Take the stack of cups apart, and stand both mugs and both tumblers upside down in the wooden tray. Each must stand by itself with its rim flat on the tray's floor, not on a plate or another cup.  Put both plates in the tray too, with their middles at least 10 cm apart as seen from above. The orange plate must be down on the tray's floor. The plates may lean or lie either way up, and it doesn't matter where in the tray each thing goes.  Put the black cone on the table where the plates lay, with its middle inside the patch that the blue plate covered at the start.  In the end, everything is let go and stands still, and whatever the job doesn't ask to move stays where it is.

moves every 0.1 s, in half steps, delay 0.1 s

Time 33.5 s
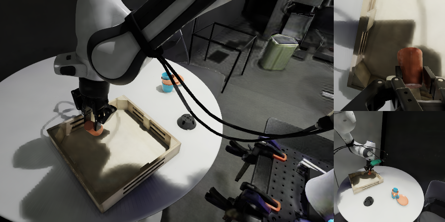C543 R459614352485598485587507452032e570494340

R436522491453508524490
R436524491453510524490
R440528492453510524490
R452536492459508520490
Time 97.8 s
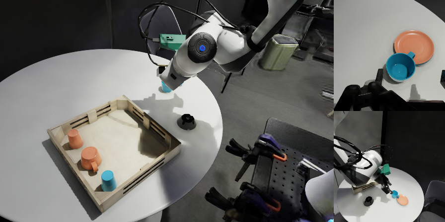C543 R521612423492569572599499512079e584480337

R480538505506492500500
R480536501504492502500
R480532495502494502500
R480528491500494502500
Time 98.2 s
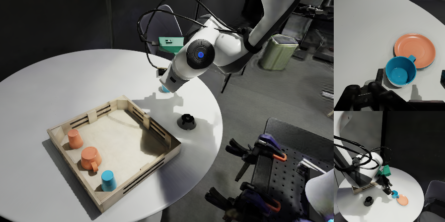C543 R521614426492567574599498513079e583482338

R480526489498494502500
R480524489498494504500
R483524487498494502500
R484524489
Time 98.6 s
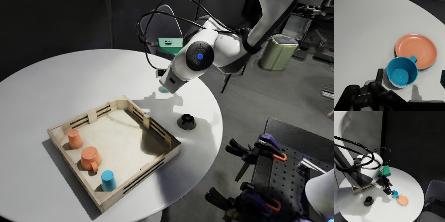C543 R520615426491566575599498514079e582483339

R488518492
R492512496
R498504498
hold
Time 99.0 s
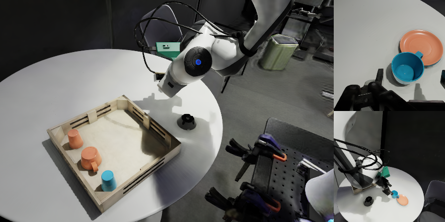C543 R518618425490566574599498515079e580484339

hold
R502496498
R500496496
R502496498
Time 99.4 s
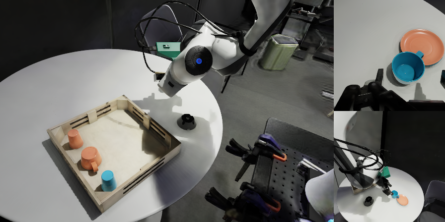C543 R518618425489567574599499516079e580485339

R502496498
R502496498
R502496498
R502496498
R502508508
R499520518
R499530526
R497536530
R495542528
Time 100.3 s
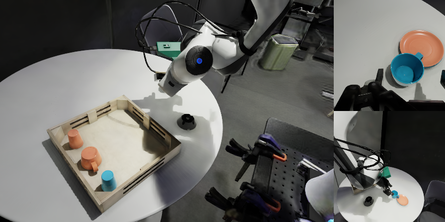C543 R519618426489567574599499516079e580485340

R493536522
R491534518
R491532518
R491530518
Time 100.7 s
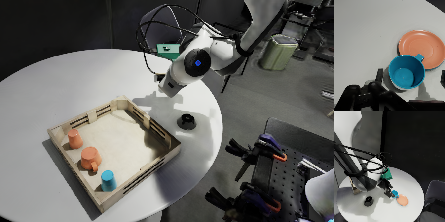C543 R519621429490567574599498516079e578488342

R491532520
R491532520
R491528516
R494524512
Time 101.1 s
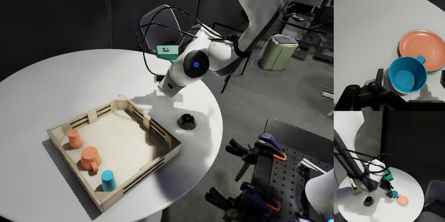C543 R519623430490567574599498516079e577490343

R494520508
R494518506
R494516504
R494516504
R496516504
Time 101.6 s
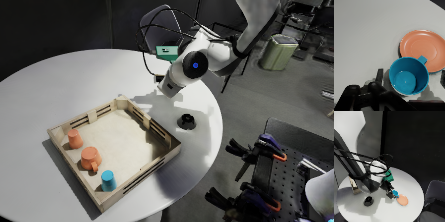C543 R518624431489567574599498516079e576491344

R496512504
R498506502
hold
hold
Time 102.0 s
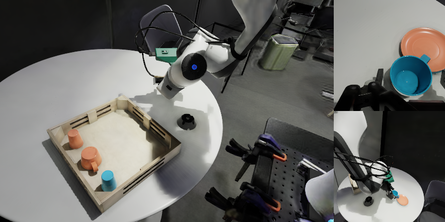C543 R518627432489567573599499516079e576492345

hold
hold
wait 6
R502498498500500500460
R502498498500500500460
